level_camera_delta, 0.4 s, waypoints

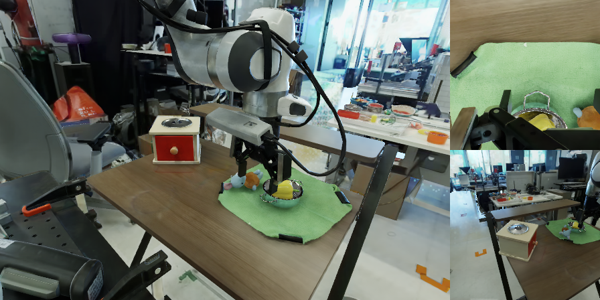R 81 307 497, 0 100 0, -67 0 74, 89. Camera 379, 1 41 91, 100 -3 0

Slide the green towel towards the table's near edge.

R501557500500500500499
